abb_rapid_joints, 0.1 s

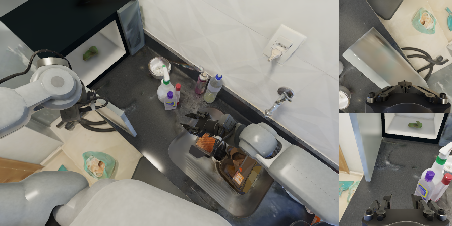R joints -113 -31 77 125 84 -20 -20, 383 11 221, 17 74 -65, 98 -16 6, 42. L joints 41 59 -31 -133 -27 -23 64, 279 345 319, 19 24 -95, -60 80 8, 0. Camera 123 -26 935, 34 14 -93, 37 -93 0
T_ROB_R: MoveAbsJ [-112.8,-31.4,76.9,125.0,83.8,-20.4,-20.4], vmax, fine, tool0;
T_ROB_R: g_MoveTo 41.8;
T_ROB_L: MoveAbsJ [41.1,59.2,-30.8,-133.4,-27.5,-23.5,64.4], vmax, fine, tool0;
T_ROB_L: g_MoveTo 0.0;

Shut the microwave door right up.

T_ROB_L: MoveAbsJ [41.9,58.9,-30.6,-133.9,-26.8,-22.5,63.7], vmax, fine, tool0;
